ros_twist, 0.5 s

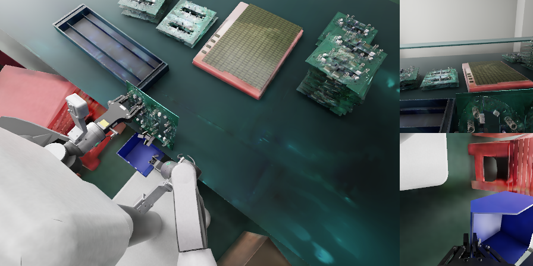R 209 49 -81, 0 58 -82, 1 82 58, 4. L 312 185 91, 98 -1 -18, -1 -100 -2, 37. Camera 156 -191 701, 29 22 -93, 60 -80 0

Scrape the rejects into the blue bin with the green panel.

right_twist: {linear: {x: 0.001, y: 0.000, z: -0.003}, angular: {x: -0.01, y: 0.00, z: -0.01}}
right_gripper: {position: 0.000}
left_twist: {linear: {x: -0.064, y: 0.002, z: 0.000}, angular: {x: 0.00, y: 0.04, z: 0.02}}
left_gripper: {position: 0.000}
